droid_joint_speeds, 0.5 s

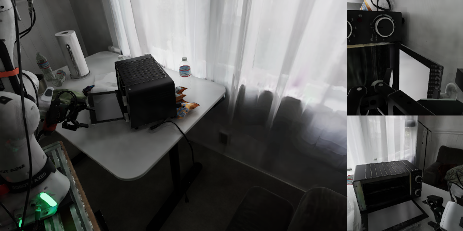R joints 39 15 35 -160 -89 115 80, 239 248 85, 80 -19 -57, -56 12 -82, 87. Camera 149 -568 646, 42 66 -62, 81 -58 -7

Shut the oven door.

[-0.07, -0.05, -0.02, -0.01, -0.06, 0.04, -0.05, 0.00]
